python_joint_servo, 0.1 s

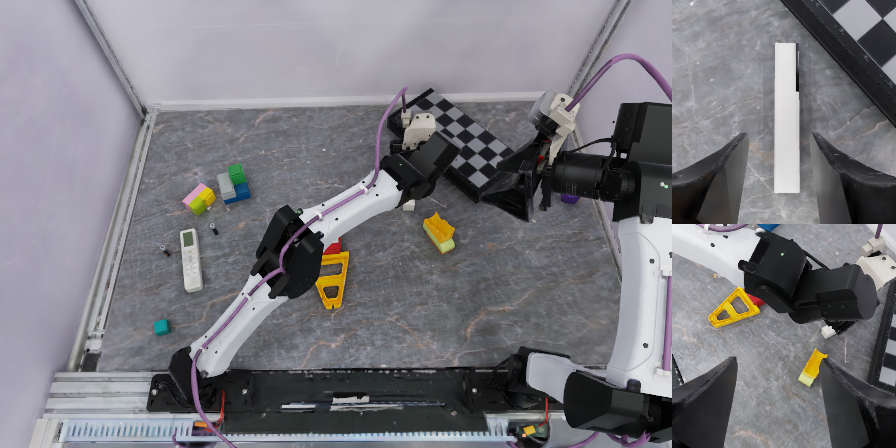R joints -11 68 90 -71 -62 -43, 244 -207 369, 47 81 -35, 86 -50 -2, 62. L joints -51 149 138 -37 -39 -34, 464 -122 96, 82 -2 -58, -2 -100 1, 45. Camera -164 13 955, 49 3 -87, 0 -100 -3
right.servo_j([-0.184, 1.184, 1.570, -1.232, -1.081, -0.758])
right.gripper.move(0.062)
left.servo_j([-0.888, 2.593, 2.408, -0.645, -0.674, -0.602])
left.gripper.move(0.045)

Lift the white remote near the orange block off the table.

left.servo_j([-0.900, 2.650, 2.511, -0.712, -0.666, -0.586])
left.gripper.move(0.046)
